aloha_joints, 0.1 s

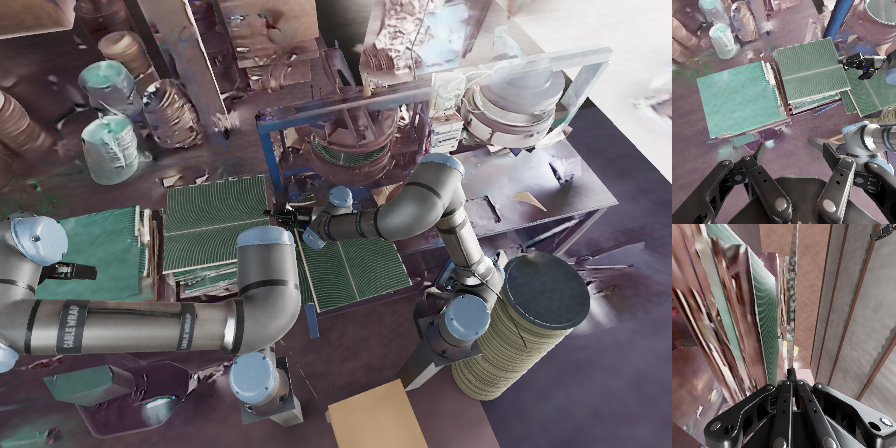R joints -47 -125 -102 -133 -116 90, 560 190 146, 36 93 0, 0 0 100, 2. L joints -6 -76 -77 -121 72 102, 247 608 515, 30 -10 -95, -30 -95 0, 88. Camera -231 138 1261, 52 -13 -85, -26 -97 0
[-0.105, -1.318, -1.344, -2.120, 1.261, 1.773, 1.00, -0.820, -2.179, -1.783, -2.326, -2.024, 1.567, 0.03]

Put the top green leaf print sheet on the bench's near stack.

[-0.105, -1.318, -1.344, -2.120, 1.261, 1.773, 1.00, -0.842, -2.221, -1.755, -2.312, -2.067, 1.567, 0.00]
